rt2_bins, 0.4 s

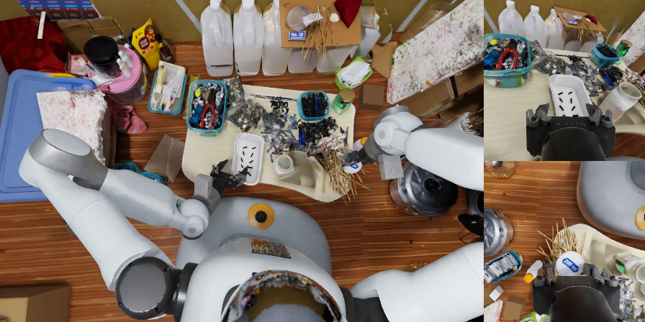R 380 -260 167, 0 1 -100, -25 97 1, 56. L 351 103 83, 70 -32 -64, -20 -95 25, 76. Camera 112 54 1128, 23 3 -97, 13 -99 0

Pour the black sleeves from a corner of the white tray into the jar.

0 129 127 128 127 128 128 216 129 137 128 131 140 148 64
